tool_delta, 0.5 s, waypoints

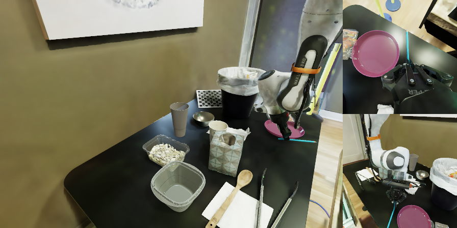R 535 509 687, 45 89 -4, -14 2 -99, 6. Camera 552, -2 47 88, 100 3 0

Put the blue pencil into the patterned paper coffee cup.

R475511284497436499494
